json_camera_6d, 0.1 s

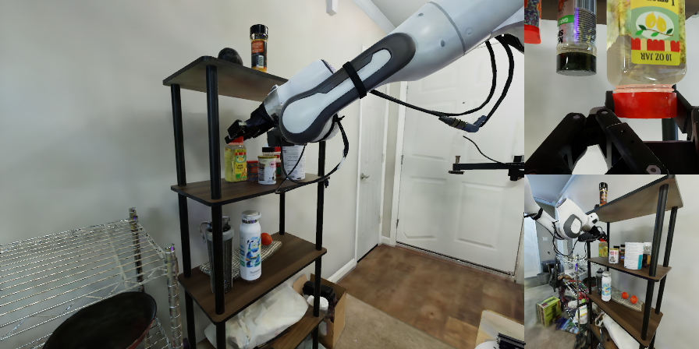R -90 -113 681, -72 37 59, -59 13 -80, 54. Camera 504, 0 -99 -16
{"arm": {"position": [-0.090, -0.113, 0.681], "rotation": [0.367, 0.922, -0.123, -0.588, 0.128, -0.799], "gripper": 0.054}}

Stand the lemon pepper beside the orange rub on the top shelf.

{"arm": {"position": [-0.092, -0.116, 0.683], "rotation": [0.360, 0.926, -0.117, -0.589, 0.128, -0.798], "gripper": 0.025}}
